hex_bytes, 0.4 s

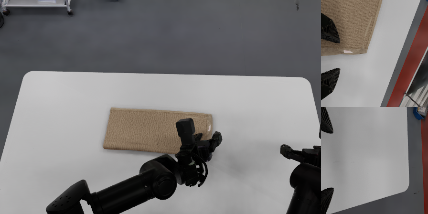R 471 999 361, 2 78 63, 100 1 -5, 95. L 174 1025 411, 38 63 67, 89 -45 -8, 52. Camera 1080, 0 89 45, 100 0 0

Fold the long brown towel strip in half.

8008008008008008000009A87374AD94C8069385E9
